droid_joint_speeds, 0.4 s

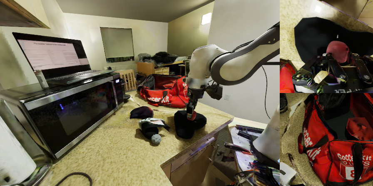R joints -22 -24 40 -158 21 139 7, 371 97 80, 3 -2 -100, 11 99 -1, 37. Camera 347 613 408, 54 -76 -37, -83 -55 -7

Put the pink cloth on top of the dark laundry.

[-0.02, -0.01, 0.02, 0.00, 0.02, -0.01, -0.01, 1.00]
